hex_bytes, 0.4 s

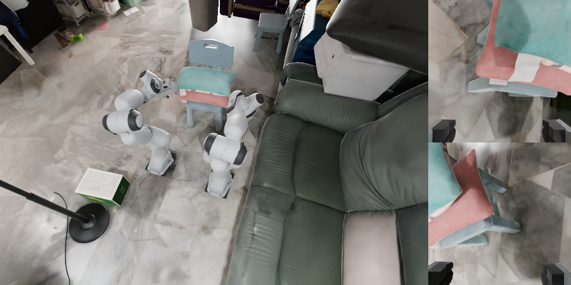R 170 1242 1038, -39 83 40, 71 55 -44, 78. L -323 1262 1192, 54 83 12, 84 -54 -6, 77. Camera 1689, 0 85 52, 100 0 0

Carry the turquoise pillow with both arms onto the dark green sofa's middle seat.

9EE638910C3495B9C70049B57DC7183BCA1259F000
